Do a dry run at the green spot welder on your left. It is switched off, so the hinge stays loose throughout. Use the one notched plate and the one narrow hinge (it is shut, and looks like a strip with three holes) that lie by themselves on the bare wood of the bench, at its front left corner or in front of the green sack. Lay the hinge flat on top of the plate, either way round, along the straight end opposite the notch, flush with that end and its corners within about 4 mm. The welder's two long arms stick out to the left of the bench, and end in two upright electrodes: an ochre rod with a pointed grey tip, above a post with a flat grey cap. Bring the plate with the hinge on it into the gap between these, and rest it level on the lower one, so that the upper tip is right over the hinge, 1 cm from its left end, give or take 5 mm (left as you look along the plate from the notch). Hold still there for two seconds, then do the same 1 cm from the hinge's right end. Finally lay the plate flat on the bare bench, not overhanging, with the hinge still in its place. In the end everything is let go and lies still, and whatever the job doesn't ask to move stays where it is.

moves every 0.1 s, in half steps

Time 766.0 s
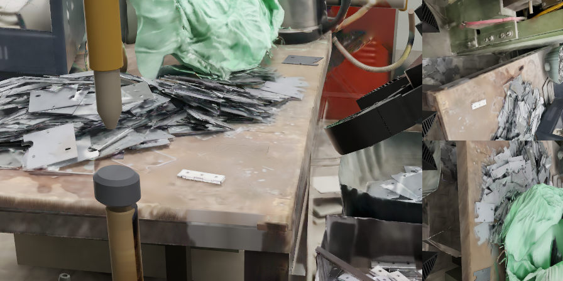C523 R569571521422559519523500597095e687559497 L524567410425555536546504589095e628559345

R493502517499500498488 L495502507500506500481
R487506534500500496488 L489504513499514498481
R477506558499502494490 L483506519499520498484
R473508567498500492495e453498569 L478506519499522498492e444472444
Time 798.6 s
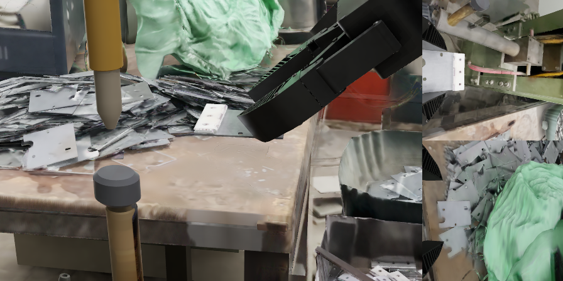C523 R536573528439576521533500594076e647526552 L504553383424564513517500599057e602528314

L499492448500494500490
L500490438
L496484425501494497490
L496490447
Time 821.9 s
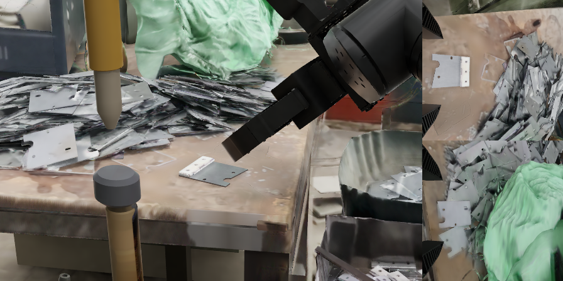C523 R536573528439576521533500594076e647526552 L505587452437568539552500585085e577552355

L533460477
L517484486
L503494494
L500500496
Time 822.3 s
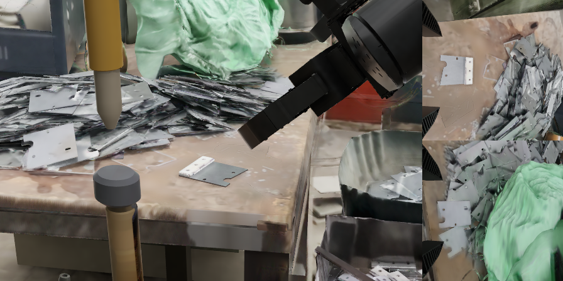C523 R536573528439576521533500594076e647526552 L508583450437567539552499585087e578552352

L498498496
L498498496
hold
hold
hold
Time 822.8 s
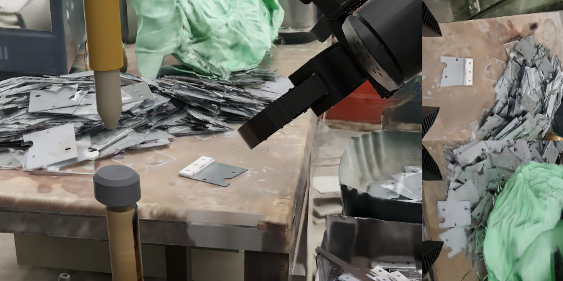C523 R536573528439576521533500594076e647526552 L508583450437567539552500585087e578552352

hold
hold
hold
hold
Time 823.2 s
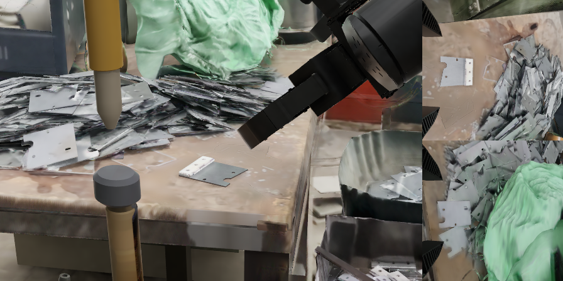C523 R536573528439576521533500594076e647526552 L508583450437567539552500585087e578552352

hold
hold
hold
hold
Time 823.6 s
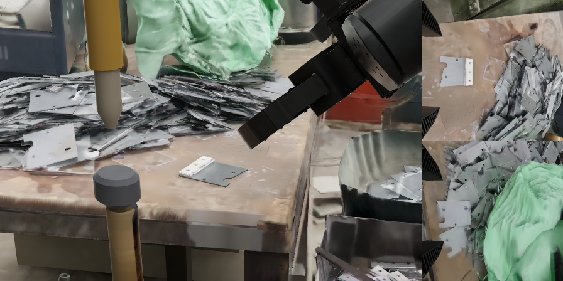C523 R536573528439576521533500594076e647526552 L508583450437567539552500585087e578552352

hold
hold
hold
hold
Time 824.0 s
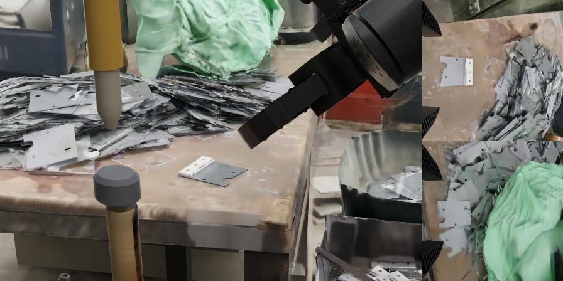C523 R536573528439576521533500594076e647526552 L508583450437567539552500585087e578552352

done
